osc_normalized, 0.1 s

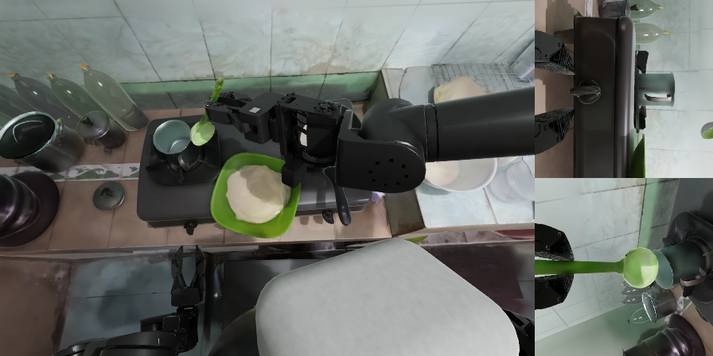R 468 175 488, 50 78 -37, -73 61 30, 16. L 207 315 92, 100 5 0, 5 -100 0, 42. Camera 158 67 911, 33 -1 -95, -2 -100 0

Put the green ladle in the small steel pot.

[0.007, 0.167, -0.022, -0.044, -0.142, 0.085, 1.00, 0.000, 0.000, 0.000, 0.000, 0.000, 0.000, 0.10]
